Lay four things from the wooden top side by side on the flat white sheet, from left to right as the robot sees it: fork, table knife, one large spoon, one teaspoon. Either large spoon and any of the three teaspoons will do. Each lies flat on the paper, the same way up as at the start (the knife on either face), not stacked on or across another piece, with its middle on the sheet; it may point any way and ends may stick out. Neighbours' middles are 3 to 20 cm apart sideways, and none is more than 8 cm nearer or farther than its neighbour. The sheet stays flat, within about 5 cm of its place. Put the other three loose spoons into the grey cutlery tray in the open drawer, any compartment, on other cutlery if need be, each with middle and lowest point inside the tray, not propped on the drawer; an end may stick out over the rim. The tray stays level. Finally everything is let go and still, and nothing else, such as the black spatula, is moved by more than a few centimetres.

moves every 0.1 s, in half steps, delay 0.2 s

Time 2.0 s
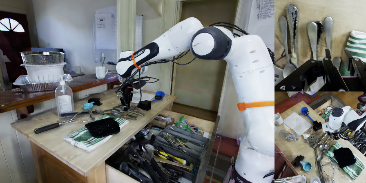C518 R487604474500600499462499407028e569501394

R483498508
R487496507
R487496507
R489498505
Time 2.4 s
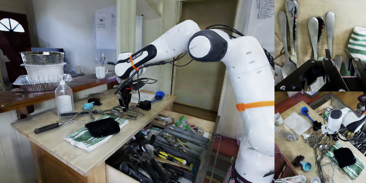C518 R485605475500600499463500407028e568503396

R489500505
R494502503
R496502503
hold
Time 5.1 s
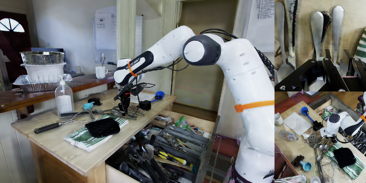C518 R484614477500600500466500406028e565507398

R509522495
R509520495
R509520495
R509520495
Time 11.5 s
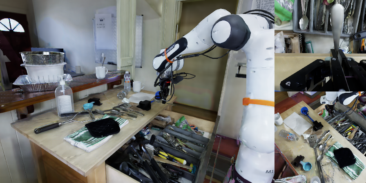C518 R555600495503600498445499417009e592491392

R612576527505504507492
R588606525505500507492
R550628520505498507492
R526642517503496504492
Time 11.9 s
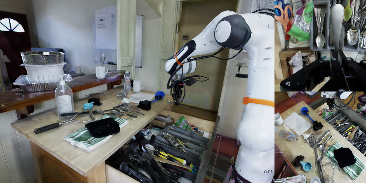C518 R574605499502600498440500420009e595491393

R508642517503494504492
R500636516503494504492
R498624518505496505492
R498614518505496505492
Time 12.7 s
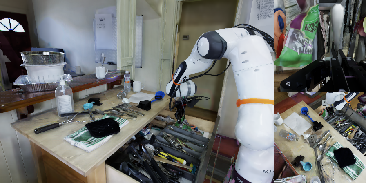C518 R580641499503600497440500420009e588502408

R494562519505496507492
R493554521505496507492
R493542521505496507492
R493534521505498507492
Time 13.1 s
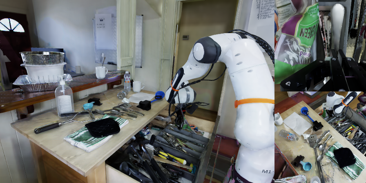C518 R580651498503600497440500420009e586506413

R493524521505498507492
R493516521505498507492
R493512521505496507492
R494510519505496507492
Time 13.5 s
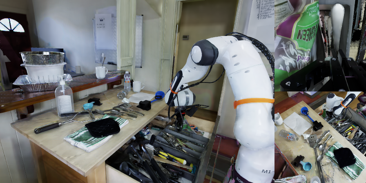C518 R580655498503600497440500420009e585508415

R494510519505496507492
R496510520505498507492
R498508516503498504492
R499506510
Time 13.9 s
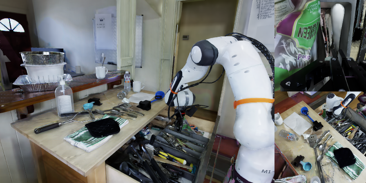C518 R580655499502600498441500419009e585509416

R497504506
R496502502
hold
hold
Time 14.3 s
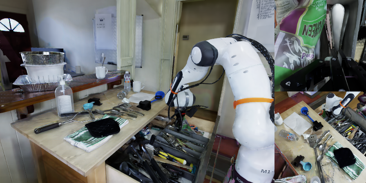C518 R580656501500600500441500419009e586510417

hold
R500498498500500500514
R502498498500500500514
R500498498500500500514
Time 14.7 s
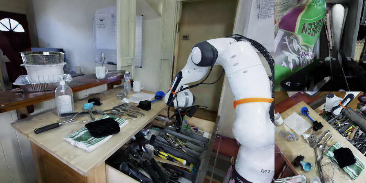C518 R580656501500600500442500419009e586510417

R502498498500500500505
hold
hold
hold
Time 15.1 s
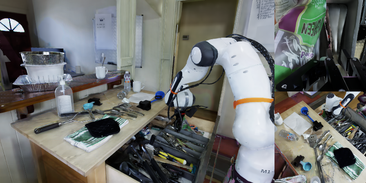C518 R580656501500600500442500419023e586510417

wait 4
R502472498
R500446498
R494408497
R487378490
R470354480
R457342473
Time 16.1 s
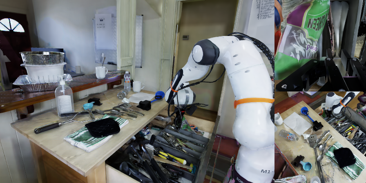C518 R579650503499600502442501419023e587507415

R449338470494504497500
R449340468495504495500
R445348471495504495500
R441354475495506493500
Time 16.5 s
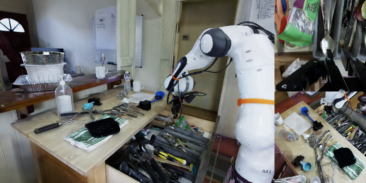C518 R572628503498600502443500418023e590498404

R420374478497502494500
R402394480497500492500
R380428480497496492507
R365456480495494491507
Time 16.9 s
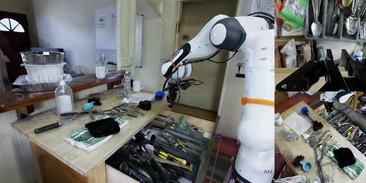C518 R561607501496600501444499417023e592492395

R357482483495492489510
R356496489497492490500
R354506495497492490509
R353510499497492490500
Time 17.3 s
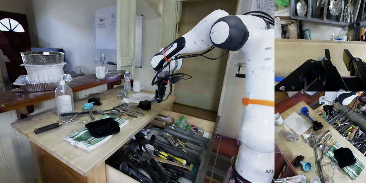C518 R539598497495600501450498414032e589492393

R351510498497492490507
R349508500497492490500
R347506500497492490508
R345506502497492490505
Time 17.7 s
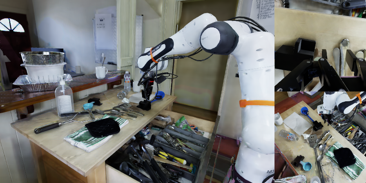C518 R516598494496600501457499410041e580497396

R345508502499494490508
R344508504499494490500
R359520503499494490506
R370530507499494490500
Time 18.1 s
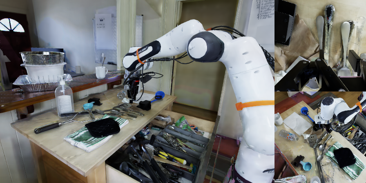C518 R490598492496600500465498406051e568507402

R396544510501500490500
R416554510501504492500
R442550511501506492500
R463542508501506492500
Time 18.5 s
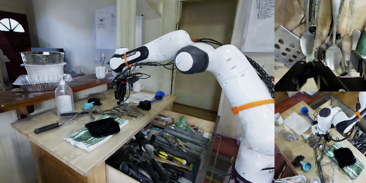C518 R474601491496600499469498405054e560516406

R479526506501506492500
R490514503501508492500
R496506500499508492500
R498502498499508492500
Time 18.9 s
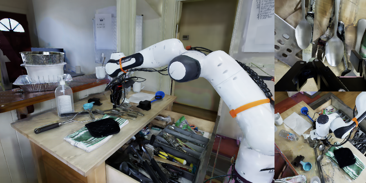C518 R468607492496600500470499405054e555524408

R500504496499506492500
R500506496501506492500
R500508498501506492500
R500506500501504494500
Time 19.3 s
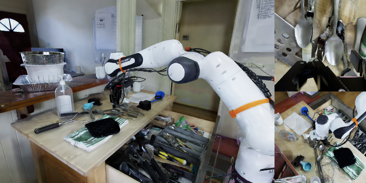C518 R468606492497600499469498405054e555525409

hold
hold
hold
hold
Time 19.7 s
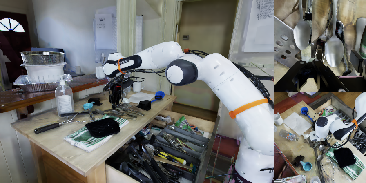C518 R468607492500600499467499406054e554527409

hold
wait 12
R502516496500496500500
R501528494500492500500
R499530494500492500500
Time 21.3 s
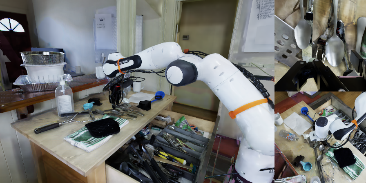C518 R467607492500600499467500406054e553528409

R494532497502492502500
R490530503503494504500
R487528505503494504500
R487522505503494504500
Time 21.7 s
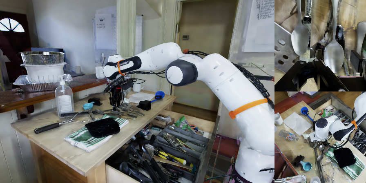C518 R469611491502600498468499405054e553528409

R487520507503494504500
R485522506505494505500
R485526508505496505500
R485526506503496504500
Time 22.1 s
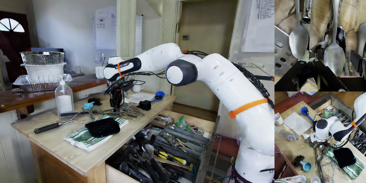C518 R469613490502600498468498405054e553528409

R485522506503496504500
R485516508503496504500
R485512508505496505500
R485510508505496505500
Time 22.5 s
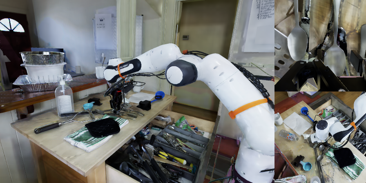C518 R469615490502600498468498405054e553528409

R485510508503496504500
R485510506503496504500
R487508507504496502500
R491506505
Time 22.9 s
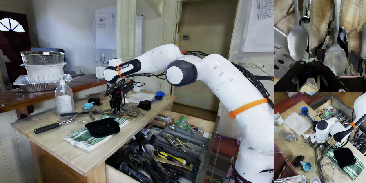C518 R469616491501600498469499405054e553528409

R496504503
hold
hold
R498500502500500500460
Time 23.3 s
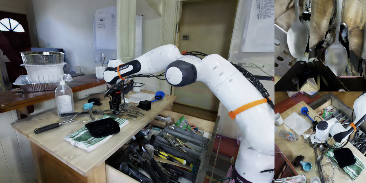C518 R468617491500600500470500405054e553529409

R498500502500500500460
R498500502500500500460
R500500502500500500460
R500500502500500500460
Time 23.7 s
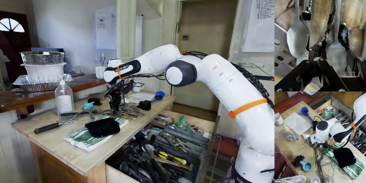C518 R468617491500600500470500405041e553529409

R500500502500500500460
R500500502
R500500502
R500500502
R500500500
R500490500
R500480500
R500454500
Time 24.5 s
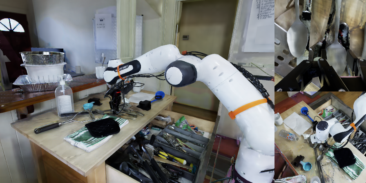C518 R467617491500600500470500405040e553529409

R502430498
R506404497
R511386493
R515408492
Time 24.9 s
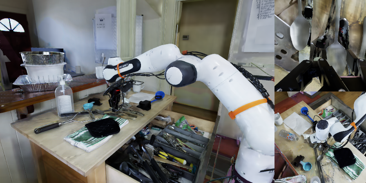C518 R466612492499600501471500404040e553529409

R517438492
R519468492
R519486492497502496490
R519490492497502496490
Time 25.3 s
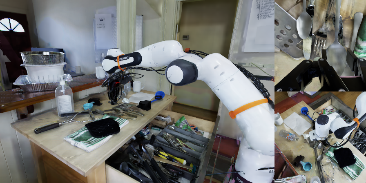C518 R465600492498600501471501404040e553527409

R519490494
R517490494
R513488495
R507490495
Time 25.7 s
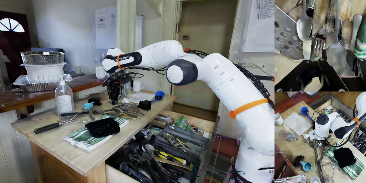C518 R466600492500600500471500404040e554527409

R504492497
R502498496
R502502496
R500504496
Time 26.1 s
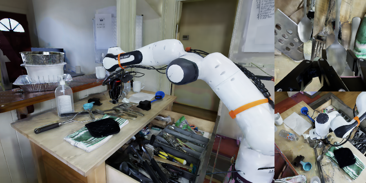C518 R467599492500600500471500404040e554527409

R500504498
hold
hold
hold
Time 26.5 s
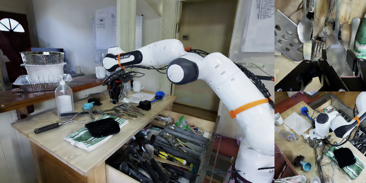C518 R467599491500600499471500404040e554526409

hold
R528500499500504500490
R557500499500506500490
R600500502502510502490
R635498502502514502490
R659496497500516502490
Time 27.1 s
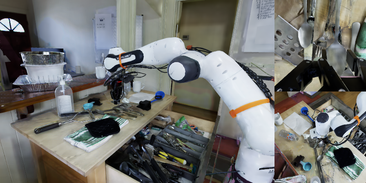C518 R473600492501600499468500405040e558521407

R670496490500514504490
R671496486502512504490
R667498484502510504490
R663500483502510504490
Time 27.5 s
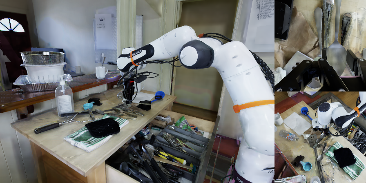C518 R493599494502600499460500408040e567509403

R659500487503510504490
R658498491503510504490
R656496495503510504490
R653496498505510507490
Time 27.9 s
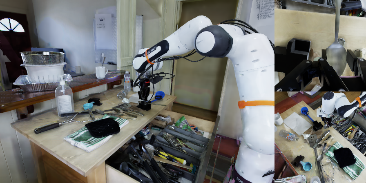C518 R519600492503600498453499412040e579498397

R653496502505510507490
R647514503505512505490
R642532505505514505490
R616566508505508505490
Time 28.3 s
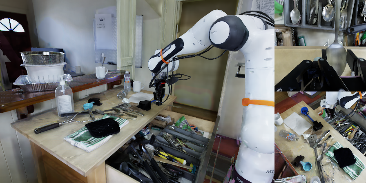C518 R543601491502600497446499416040e589492392

R594594509507502505490
R557616513506498503490
R530626516506498503490
R509626523505498505490
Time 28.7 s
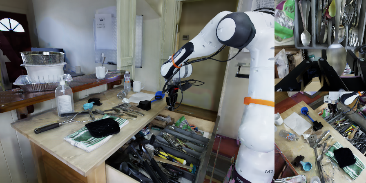C518 R563611489502600497441499419040e594490390

R500624530505498505490
R498614534506498503490
R496606536506498503490
R493596537503498504490
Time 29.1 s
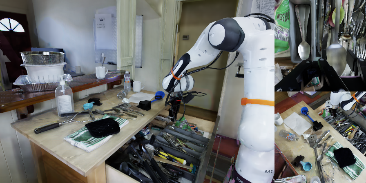C518 R566629487501600498441499420040e590494396

R493588537503498504490
R493576539505498505490
R493568541505498505490
R491558543505498505490
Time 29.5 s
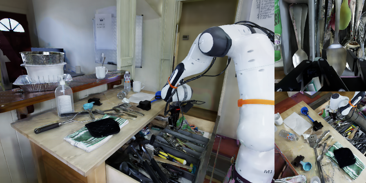C518 R567644486502600497441499419040e585499404

R489550543505498505490
R489540543505498505490
R489534543505498505490
R489524541505498505490
